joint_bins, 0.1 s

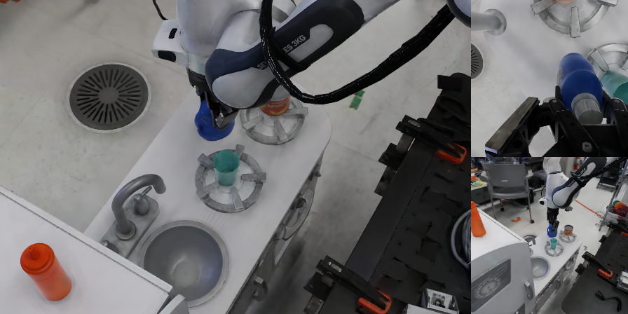R joints -22 74 20 -76 -35 143 -51, 681 -55 120, -1 1 -100, -90 44 1, 43. Camera 298 439 1103, 26 -39 -88, -83 -56 0

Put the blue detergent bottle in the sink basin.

128 128 128 128 128 128 128 9
